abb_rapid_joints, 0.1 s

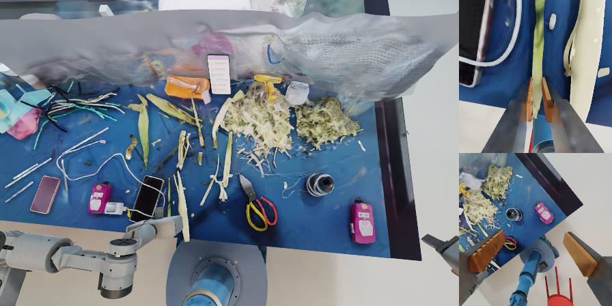R joints 50 11 -110 -72 -116 -101, 299 -495 340, 32 1 -95, -66 -72 -23, 68. L joints 13 82 -100 -68 93 -104, 302 126 23, 15 4 -99, 21 -98 0, 9. Camera 339 -148 800, 27 10 -96, 8 -99 -9
T_ROB_R: MoveAbsJ [49.9,11.4,-109.9,-72.0,-116.2,-100.6], vmax, fine, tool0;
T_ROB_R: g_MoveTo 68.0;
T_ROB_L: MoveAbsJ [13.3,82.1,-99.6,-68.2,92.5,-103.7], vmax, fine, tool0;
T_ROB_L: g_MoveTo 9.1;

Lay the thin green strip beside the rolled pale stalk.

T_ROB_L: MoveAbsJ [13.8,82.2,-99.4,-67.7,92.6,-104.1], vmax, fine, tool0;
T_ROB_L: g_MoveTo 24.1;
